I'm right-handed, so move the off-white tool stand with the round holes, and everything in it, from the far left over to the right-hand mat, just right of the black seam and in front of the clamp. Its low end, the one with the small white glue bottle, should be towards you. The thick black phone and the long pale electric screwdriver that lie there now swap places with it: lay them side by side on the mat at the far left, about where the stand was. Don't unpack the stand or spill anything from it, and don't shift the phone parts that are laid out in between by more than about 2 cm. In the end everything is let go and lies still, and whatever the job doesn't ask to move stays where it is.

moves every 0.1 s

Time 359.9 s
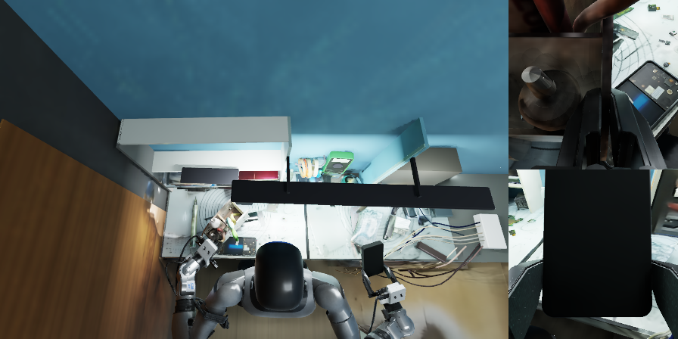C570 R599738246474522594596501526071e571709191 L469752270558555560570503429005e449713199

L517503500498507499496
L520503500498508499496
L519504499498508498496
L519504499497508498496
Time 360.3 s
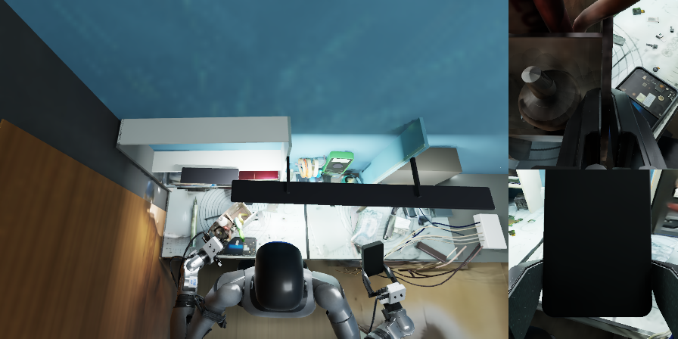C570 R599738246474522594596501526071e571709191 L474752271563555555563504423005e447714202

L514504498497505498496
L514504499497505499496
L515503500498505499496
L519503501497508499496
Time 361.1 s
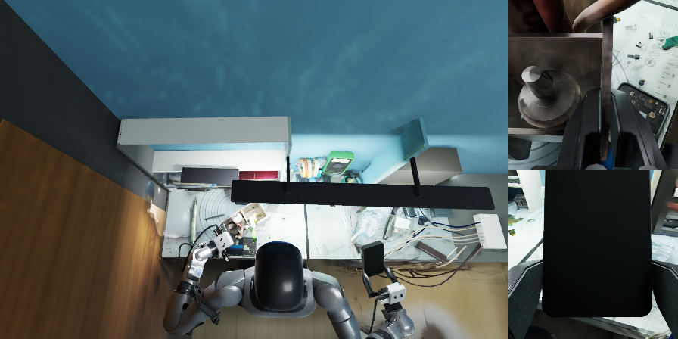C570 R599738246474523594596501526071e572707191 L484752274572555542548504412005e441715212

L517503501497506498496
L518503501497506498496
L519503501497506498496
L519504501496507499496e493499524
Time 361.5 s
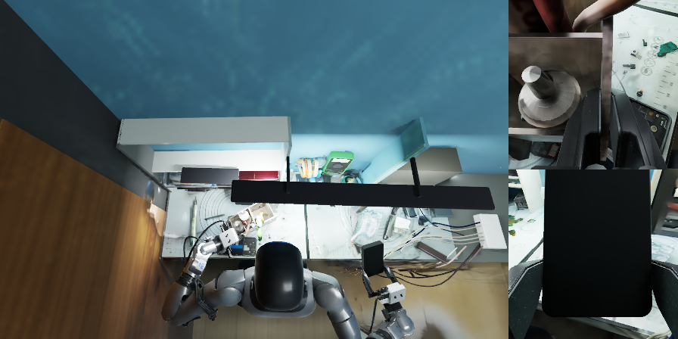C570 R599738246474522594596501526071e572707191 L489752276575555537541505409005e439717217

L518504500496507499496e493498524
L517504499496505498496
L516504501497503498496
L517504501497503499496
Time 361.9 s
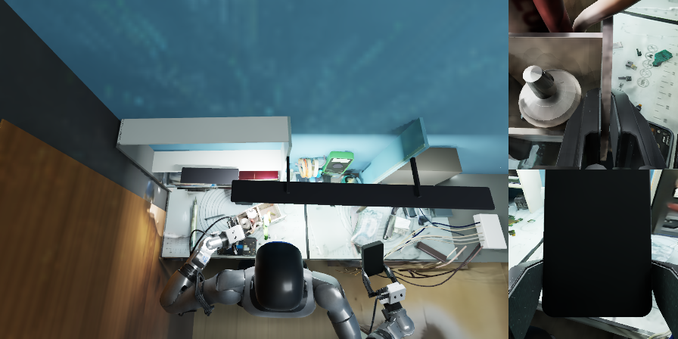C570 R599738246474522594596501526071e573707191 L496752278578554531534505406005e436717226

L518505500496503500496
L518505499496503500496
Re503495501 L518505498496504500496
Re504495501 L517505498496504500496
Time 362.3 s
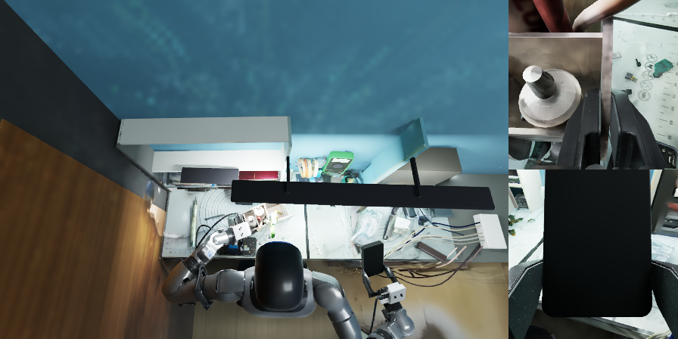C570 R599738246474523594596501527071e573706191 L501752280579555527529504405005e437720233

L515505498496503500496
L515505497496502500496
L516505497497501500496
L518503498
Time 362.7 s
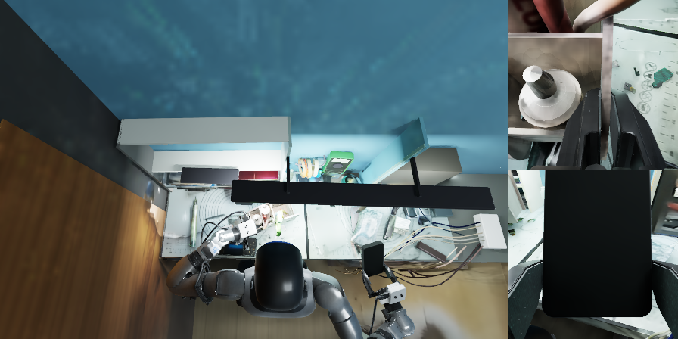C570 R599738246474523594596501526071e573706191 L506753281580555525528503404005e438723238

L518503498e506509516
L516504498e506507516
L515504497
L514503497
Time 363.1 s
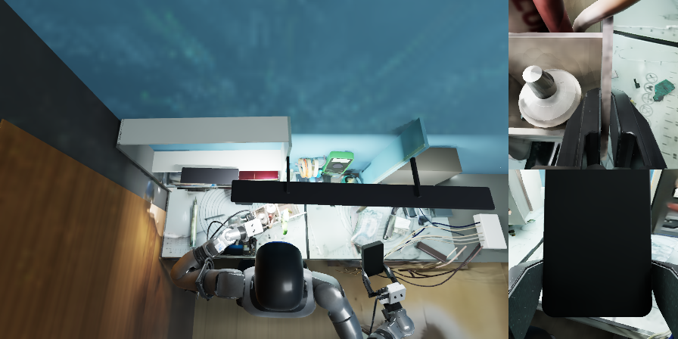C570 R599738246474522594596501526071e573706191 L512753282580555525528502404005e440726243

L513502498
L511502498
L510502498
L507502498
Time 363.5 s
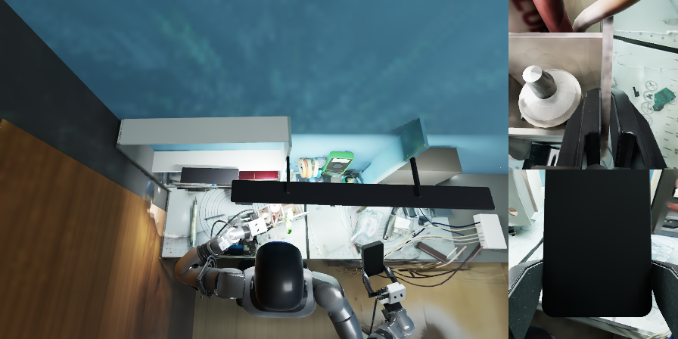C570 R599738246474522594596501526071e573706191 L515753283580555524528502404005e442729246

L507501498
L508501499
L509500499
Re503496501 L508500499
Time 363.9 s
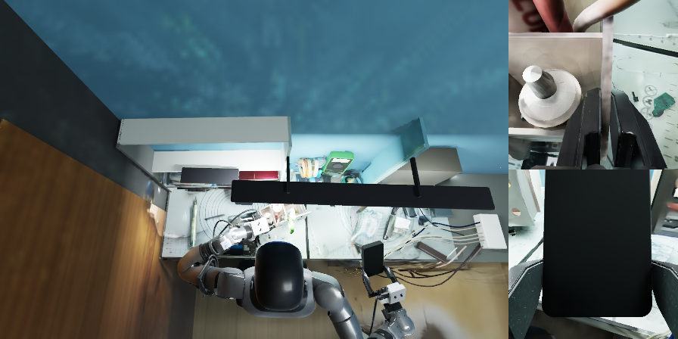C570 R599738246474523594596501526071e573706191 L517753283580555524528501404005e444730248

Re504495501 L507501499500500501496
L507500499
L507500498e502498508
L507500498e501497508
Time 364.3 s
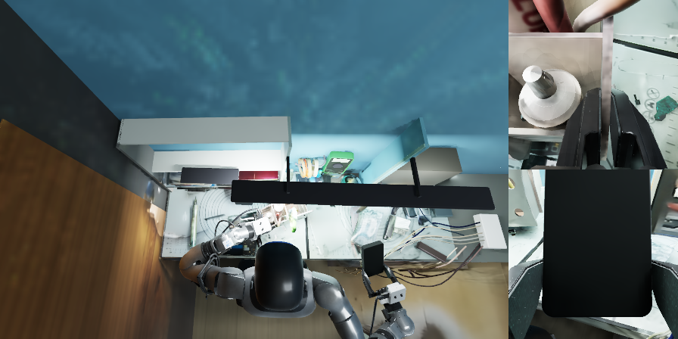C570 R599738246474523594596501526071e574705191 L518754283579556525529502404005e445731250

L507500497
L507499499
L507499500
L507499500
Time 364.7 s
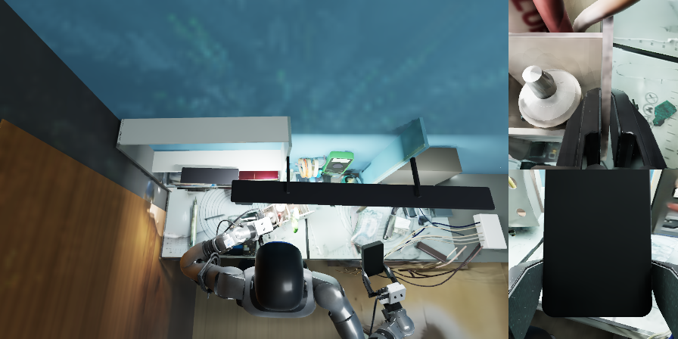C570 R599738246474522594596501526071e574705192 L520753283580555525529502404005e445731251

L506501499
L506500500
L507500500500500500496
L506500499
